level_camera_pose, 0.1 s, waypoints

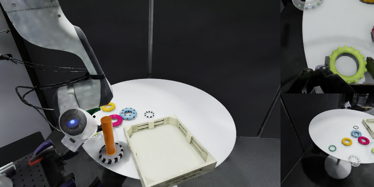R -234 508 532, -16 72 67, 98 1 22, 64. Camera 536, 0 49 87, 100 0 0
R442627383484572567598501522064

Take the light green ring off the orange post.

R442629384485573567598500522042
